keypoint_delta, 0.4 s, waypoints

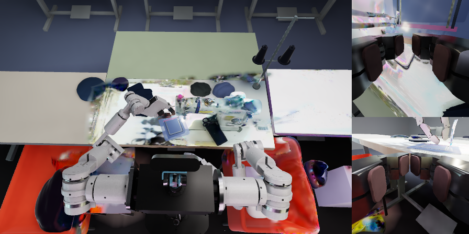R 41 1388 422, -70 10 71, 71 0 70, 17. L -43 1371 729, 51 84 19, -79 54 -30, 27. Camera 1393, -1 89 46, 100 1 0

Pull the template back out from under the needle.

R498502504501499501501499500 L508500480502499498495504496
